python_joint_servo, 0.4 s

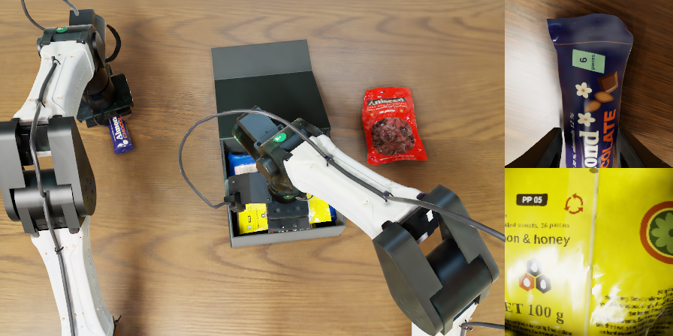R joints 39 113 77 -56 0 -57, 278 -32 39, -2 -2 -100, 100 9 -2, 85. L joints 4 136 110 -65 0 -14, 453 291 17, -1 0 -100, 34 -94 0, 35. Camera 32 27 901, 34 0 -94, 0 -100 0
right.servo_j([0.675, 1.975, 1.352, -0.977, 0.002, -0.990])
right.gripper.move(0.085)
left.servo_j([0.077, 2.370, 1.911, -1.129, 0.008, -0.248])
left.gripper.move(0.035)

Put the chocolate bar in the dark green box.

right.servo_j([0.675, 1.974, 1.395, -1.007, 0.002, -0.985])
left.servo_j([0.075, 2.368, 1.899, -1.119, 0.008, -0.249])
left.gripper.move(0.034)
